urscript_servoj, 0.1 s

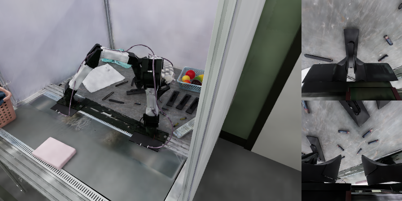R joints 19 86 62 -61 8 60, 241 -220 91, 13 -11 -99, -67 -74 -1, 69. L joints -48 133 112 -52 1 7, 330 -52 35, 18 -23 -96, -81 -59 -1, 17. Camera -712 -644 902, 70 33 -64, 43 -90 0
servoj([0.3308, 1.4999, 1.0853, -1.0628, 0.1393, 1.0504]) # right
rq_move(56) # right
servoj([-0.8338, 2.3287, 1.9549, -0.9108, 0.0240, 0.1151]) # left
rq_move(207) # left

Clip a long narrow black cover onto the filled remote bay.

rq_move(54) # right
servoj([-0.8372, 2.3209, 1.9638, -0.9113, 0.0247, 0.1091]) # left
rq_move(255) # left
